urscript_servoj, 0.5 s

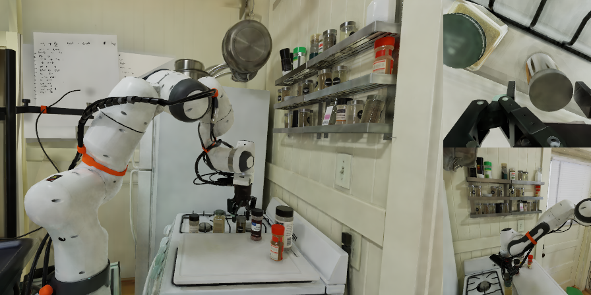R joints -25 29 46 -115 -27 131 121, 569 190 109, -1 0 -100, 100 8 -1, 66. Camera 71 -607 484, 43 90 -7, 90 -43 6
servoj([-0.4359, 0.5006, 0.8058, -1.9991, -0.4718, 2.2911, 2.1098])
rq_move(61)

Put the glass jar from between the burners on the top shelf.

servoj([-0.4198, 0.5288, 0.7962, -1.9771, -0.4913, 2.2917, 2.1229])
rq_move(62)
